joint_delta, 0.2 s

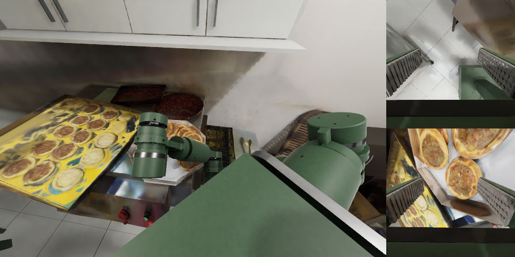R joints 147 -123 39 90 -1 -129 -33, 497 -86 328, 56 1 -83, -83 -1 -56, 83. L joints -119 -83 109 -140 -22 147 -36, 446 430 268, 30 -2 -95, -1 -100 2, 85. Torso joints 337. Base. Head -36 45. Camera 99 -35 792, 57 -42 -71, -59 -81 0

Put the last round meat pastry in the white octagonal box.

R546500511493537489511502 B500500500
